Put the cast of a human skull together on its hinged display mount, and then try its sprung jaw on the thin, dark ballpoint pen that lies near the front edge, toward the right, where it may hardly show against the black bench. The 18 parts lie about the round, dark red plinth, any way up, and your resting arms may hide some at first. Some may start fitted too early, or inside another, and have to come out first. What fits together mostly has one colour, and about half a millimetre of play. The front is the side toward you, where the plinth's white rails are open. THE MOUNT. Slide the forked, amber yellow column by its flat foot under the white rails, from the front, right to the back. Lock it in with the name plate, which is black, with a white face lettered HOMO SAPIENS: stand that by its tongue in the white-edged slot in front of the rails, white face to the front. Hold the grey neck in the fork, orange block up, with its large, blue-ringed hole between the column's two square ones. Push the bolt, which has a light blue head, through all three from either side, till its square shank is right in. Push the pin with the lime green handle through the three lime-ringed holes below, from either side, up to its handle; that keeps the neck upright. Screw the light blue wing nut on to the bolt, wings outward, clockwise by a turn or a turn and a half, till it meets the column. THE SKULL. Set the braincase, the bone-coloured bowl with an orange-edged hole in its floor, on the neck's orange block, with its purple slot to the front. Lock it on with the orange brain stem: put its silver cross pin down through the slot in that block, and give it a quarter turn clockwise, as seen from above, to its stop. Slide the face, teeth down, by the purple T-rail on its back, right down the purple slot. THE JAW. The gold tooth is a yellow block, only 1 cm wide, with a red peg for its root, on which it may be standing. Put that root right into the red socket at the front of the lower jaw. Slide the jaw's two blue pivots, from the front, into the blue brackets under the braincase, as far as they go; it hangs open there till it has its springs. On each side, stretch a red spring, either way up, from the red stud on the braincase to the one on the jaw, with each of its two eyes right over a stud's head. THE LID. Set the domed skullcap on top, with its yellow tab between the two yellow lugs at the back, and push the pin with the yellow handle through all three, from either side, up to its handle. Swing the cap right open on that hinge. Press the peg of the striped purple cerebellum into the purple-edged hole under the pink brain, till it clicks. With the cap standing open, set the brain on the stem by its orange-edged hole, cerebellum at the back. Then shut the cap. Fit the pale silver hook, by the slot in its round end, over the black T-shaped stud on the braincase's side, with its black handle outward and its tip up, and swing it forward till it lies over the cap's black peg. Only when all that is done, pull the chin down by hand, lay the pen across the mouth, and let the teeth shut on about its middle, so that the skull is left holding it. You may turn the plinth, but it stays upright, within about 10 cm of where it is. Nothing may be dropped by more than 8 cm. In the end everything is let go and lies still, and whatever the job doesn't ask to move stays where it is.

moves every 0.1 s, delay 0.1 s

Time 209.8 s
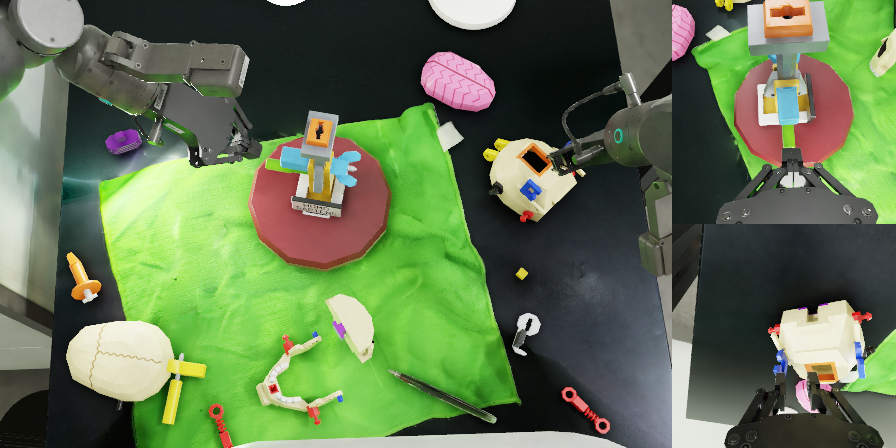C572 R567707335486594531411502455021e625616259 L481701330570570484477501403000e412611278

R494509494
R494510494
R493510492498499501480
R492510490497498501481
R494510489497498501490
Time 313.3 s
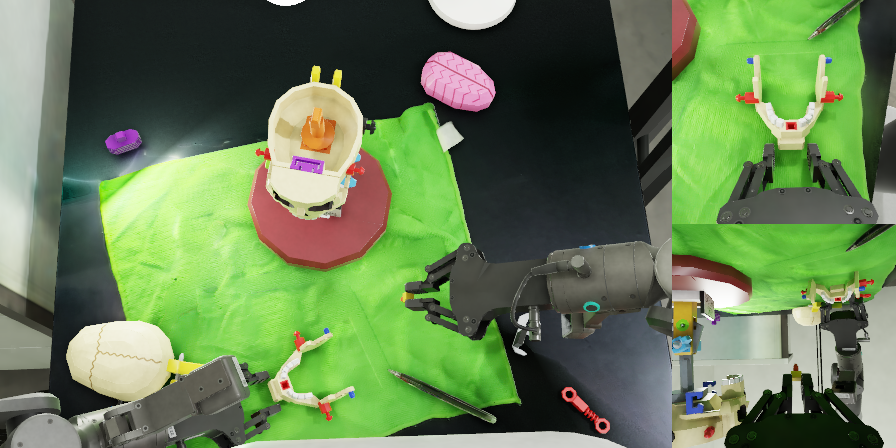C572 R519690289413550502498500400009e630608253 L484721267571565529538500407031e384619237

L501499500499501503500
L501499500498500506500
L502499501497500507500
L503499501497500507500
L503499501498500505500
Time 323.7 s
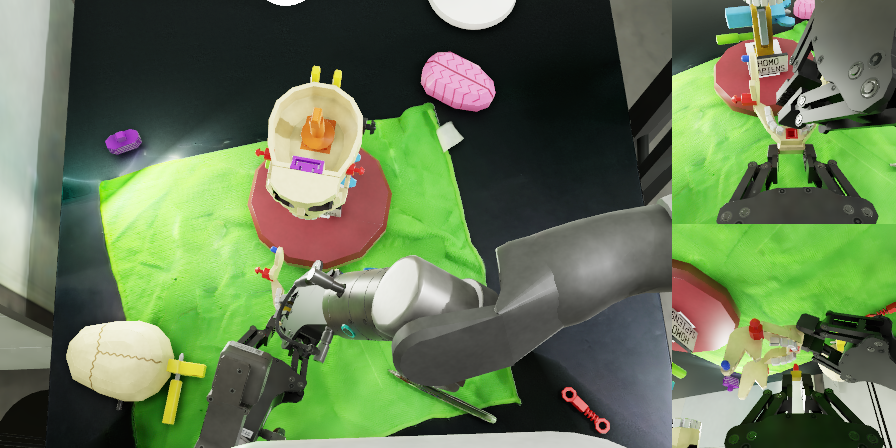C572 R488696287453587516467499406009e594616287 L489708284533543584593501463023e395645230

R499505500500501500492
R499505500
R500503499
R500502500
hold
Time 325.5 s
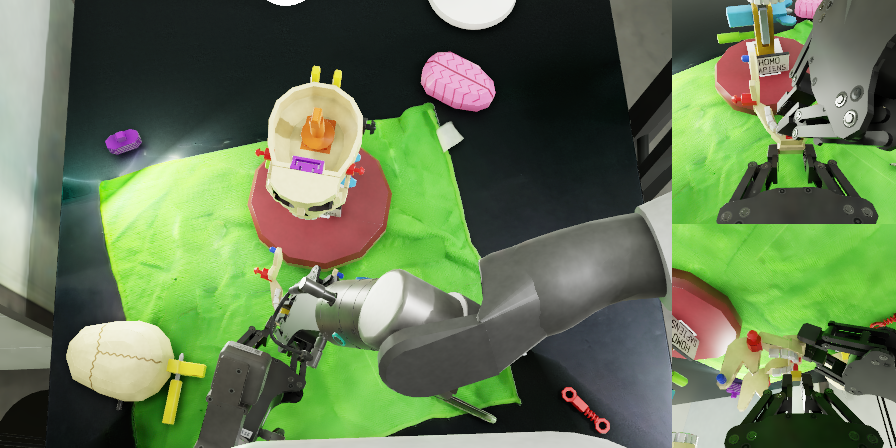C572 R488699287456588519464502407009e591618288 L489709284532544584593501464023e395646228

R501503500
R501504500
R501504500
R500504500
R500503500
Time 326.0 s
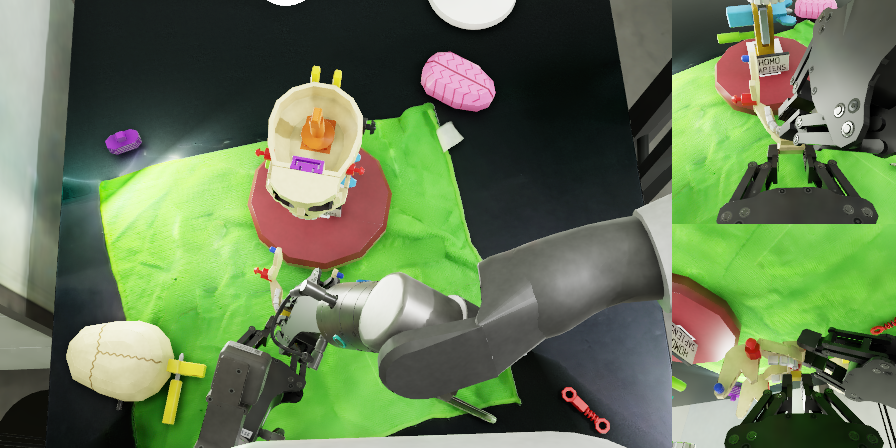C572 R488701287456588519465502407009e591619288 L489709284532544584593501464024e395646228

R500502500
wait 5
R500501500
hold
R500501500
hold
hold
R500500500500500500514
R500500500500500500508
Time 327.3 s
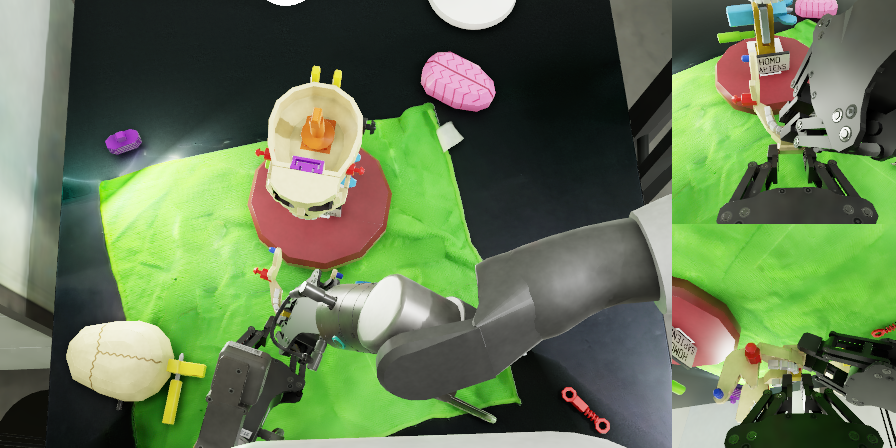C572 R488702287457588519464502407010e591620288 L489709284532544584593501464024e395646228

R500500500500500500506
hold
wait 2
R503495499
R505490498
R504491499
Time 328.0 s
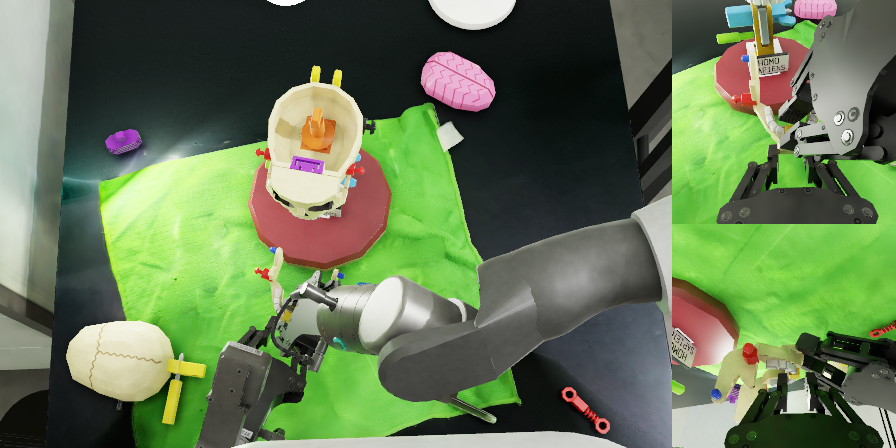C572 R488701286457588518464502407017e591619288 L489708284533544584593501464024e395646228

R504490499
R506488499
R506486499
R504491500
R502496501
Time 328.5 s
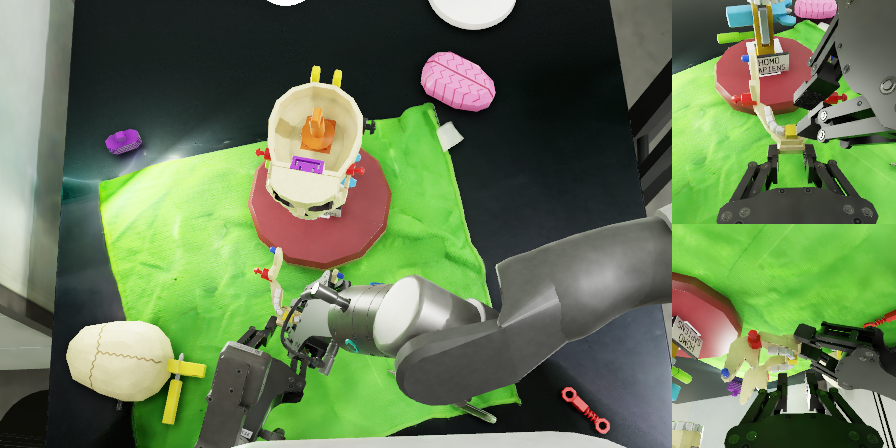C572 R491696285457588518464502407017e594617287 L489709284532544584593501464024e395646228

R501498501
hold
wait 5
R505503499496499493500
R510507497493497486500
R510503501493498484500
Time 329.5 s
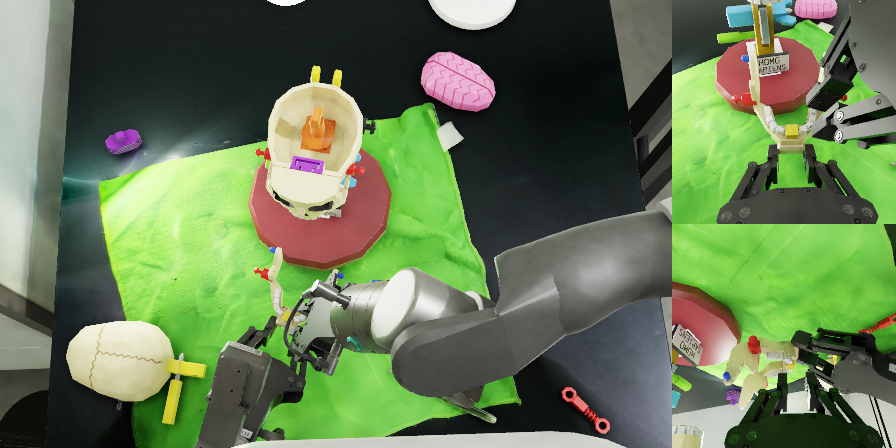C572 R493696284461591515465500406017e594615288 L489709284532544584593501464024e395646228

R512501502494499484500
R507499504497500490500
R508499503498501492500
R513500501497501491500
R514500502497502491500 Le499500493
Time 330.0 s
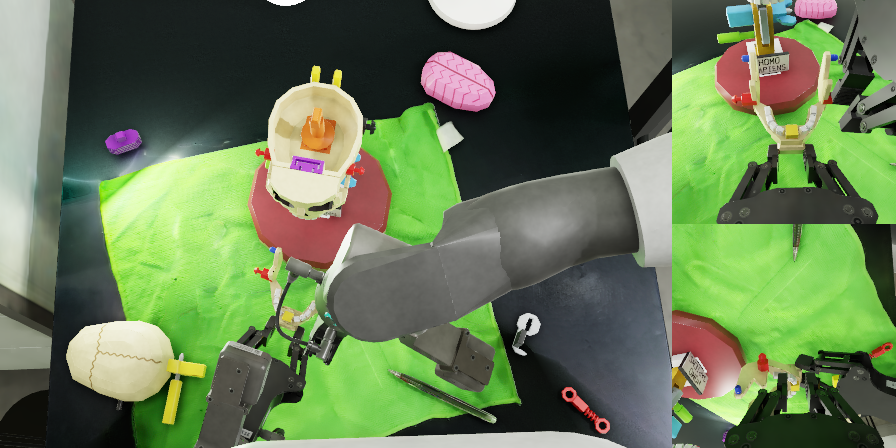C572 R499697283484599503466498406017e584609292 L489709284532544584593501464024e395646228

R510501502498502493500e489482504 Le499500492
R510502500499501495500e493484503 L499501499
R513503499499502496500
R515504498499502496500
R512504499499502497500
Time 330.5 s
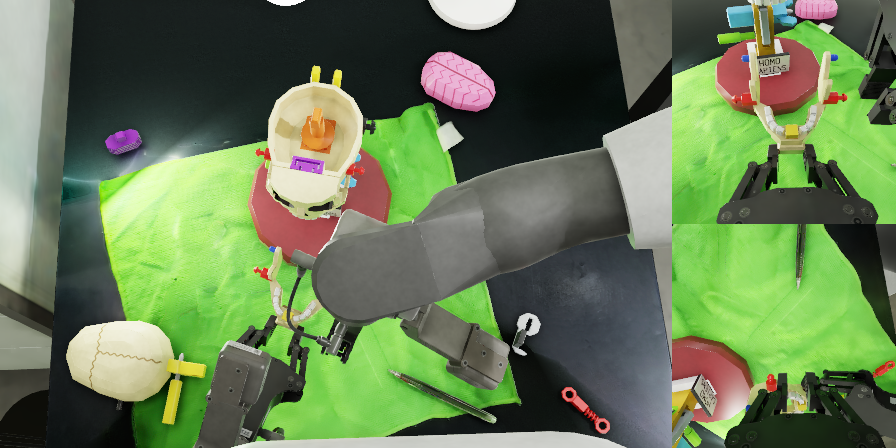C572 R505697283494600500463498407017e581603294 L489708284532544584593501464024e395646227

R511504498
R513505497499502498500e505495499
R514506496499502498500e505494499
R512505497
R512505497499502499500 L501500505
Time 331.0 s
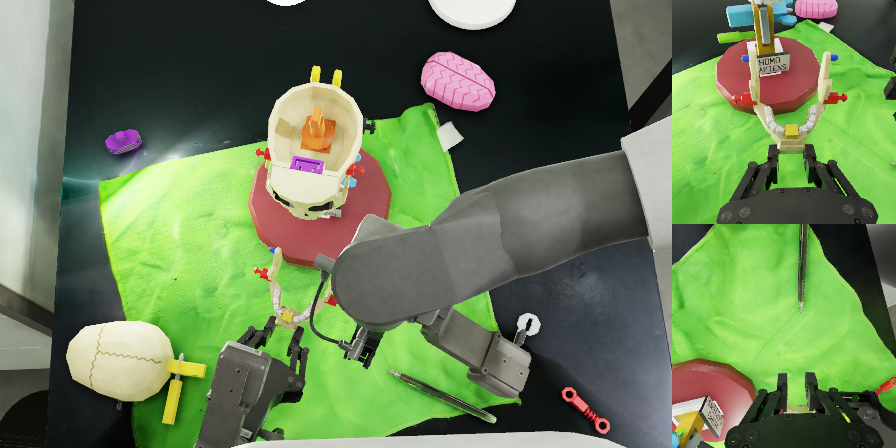C572 R511699281497600499460498408017e584601293 L489709284532544584593501464024e395646226

R513505496499503499500 L503500510502499499490
R514506495499502498500 L503499514503498498490e506507496
R512505496498501498500 L502499511503498498490e505506494
R512505497498502498500 L501501510
R513505497498503498500 L503501511502499498490
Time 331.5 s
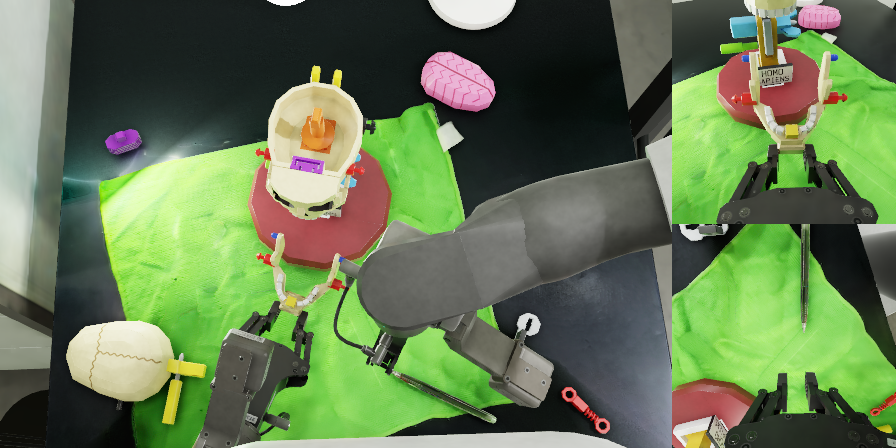C572 R517701280500600497457497410017e587601292 L490708289532540586594500465024e396648226

R515505496498503497500 L503500514502498498490
R512504497498502498500 L502500512502499498490
R512503497498502497500 L502499512503499498490
R514504497498502496500e500493500 L502500513504498499490
R515504498498503496500e500492500 L503499514504497499490
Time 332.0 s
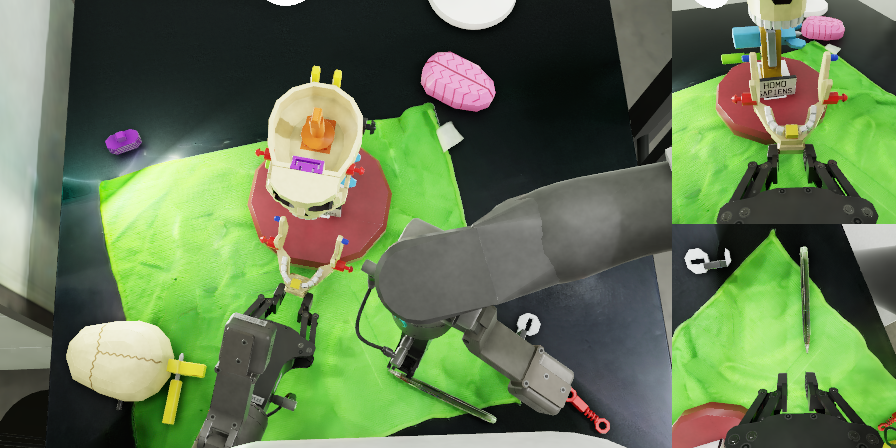C572 R524703278504600493453496412017e590601291 L492708294531536588594499467024e399650227

R512503499498502497500 L502499511503498499490
R512503499498502496500 L502500511501499498490
R514503499497503495500 L503501513e504504499
R515504499497503495500 L504501514499499499490e504504500
R512504500498502496500 L502502510
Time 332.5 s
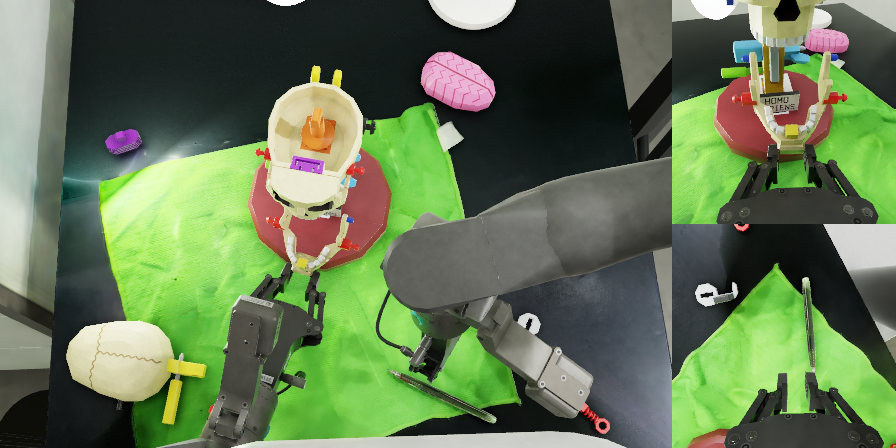C572 R530704277510599488449495414017e590599291 L493708300530533589595497469024e402653228

R512504499499502497500 L501499509502498500490
R514504498499502496500 L500497510505496500490
R515504497498503496500 L500496510506495499490
R512503498498502497500 L500498507505496500490
R512504499498502497500e500496500 L499496504506496500490
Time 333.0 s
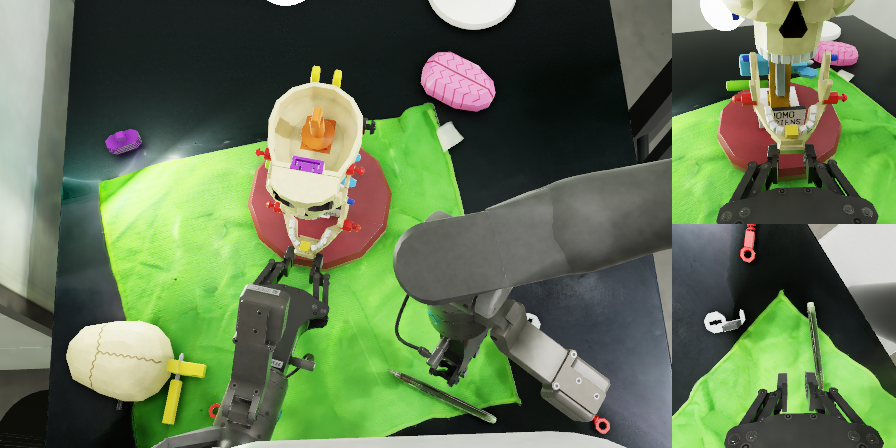C572 R536706275516597484446495416017e591598290 L494707305526528593596499474024e405656228

R514504498498502497500e500497500 L500494502508496499490
R515505499499502496500 L500494501509496498490e513512487
R512504498499502497500 L500497501506496499490e512510485
R512504498499502497500 L499496501503497499490
R514504498498503497500 L500491503
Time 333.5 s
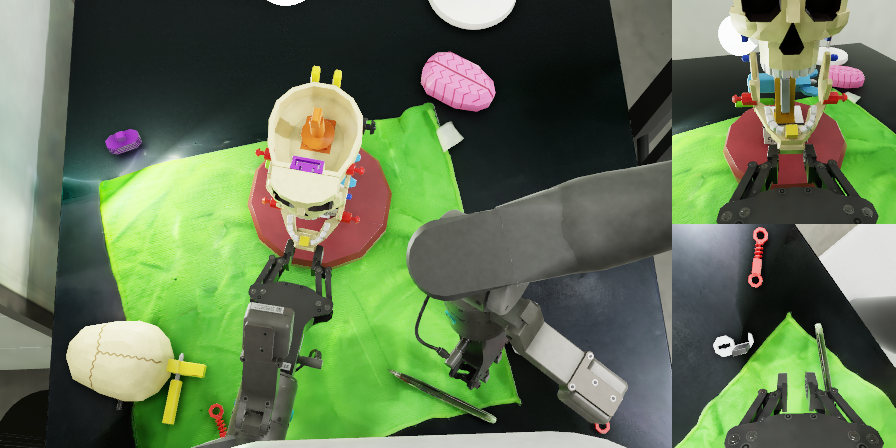C572 R542708274520596481443496418017e592598290 L494704306521516597598500479024e410660225

R515505498498503496500 L500488505502498500490
R512504498498503497500 L500489504e502502492
R512504498498502497500e507507497 L501494502e502502490
R514504497498503497500e509508497
R514504497498503497500
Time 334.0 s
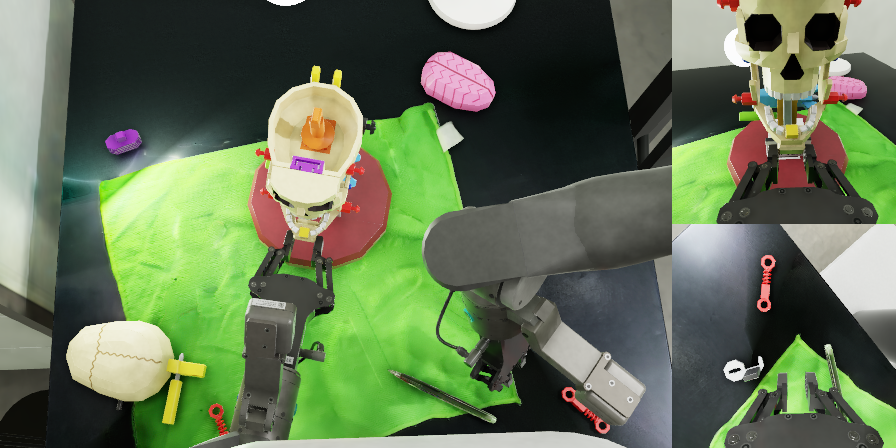C572 R549709273524594477439496421017e594599289 L494700307519513597598501481024e410661222

R512503498498502497500
R513504497498503497500
R514504497498503496500 Le502501493
R514504497498503496500 Le502501491
R512504498498502497500e507508496
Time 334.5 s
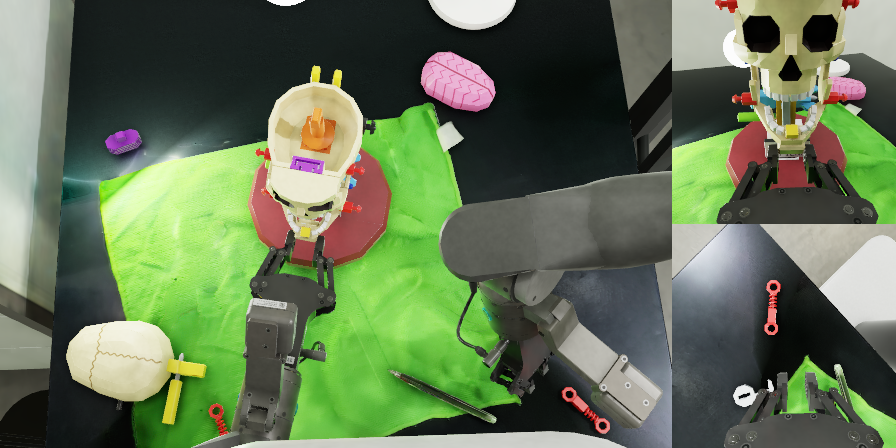C572 R555710272528592473436497424017e597599288 L494700307519513597598501481024e411661221

R512504498498502497500e509509496
R509503497499502498500
R508503498499502498500
R509503497499502498500
R509503498499502498500
